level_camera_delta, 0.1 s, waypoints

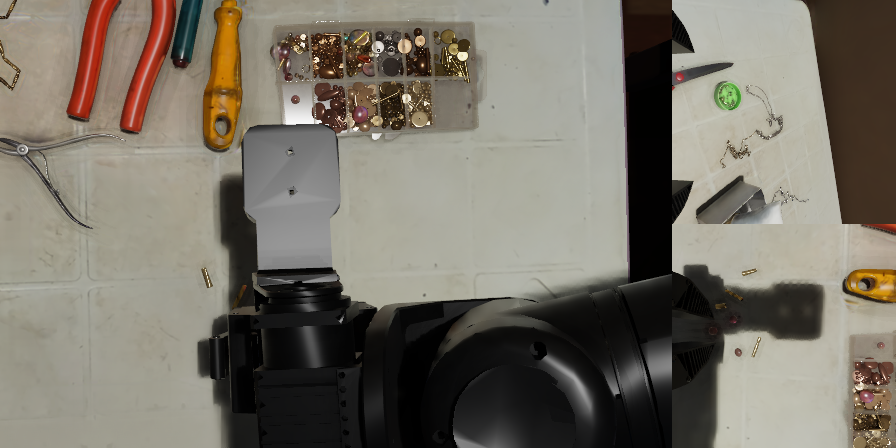R 31 686 -77, 0 100 1, 100 0 6, 19. L -341 572 161, 21 58 79, 96 2 -27, 94. Camera 727, 9 100 -1, 100 -9 0

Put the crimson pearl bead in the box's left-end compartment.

R501512499500500500501
